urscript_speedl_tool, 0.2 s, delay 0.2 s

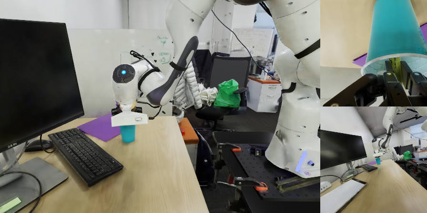R -153 357 790, -12 74 66, -98 0 -18, 17. Camera 469, 0 35 94, 100 0 0

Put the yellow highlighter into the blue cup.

speedl(in_tool([0.000, 0.000, 0.000, 0.00, 0.00, 0.00]), a=5)
rq_move(255)
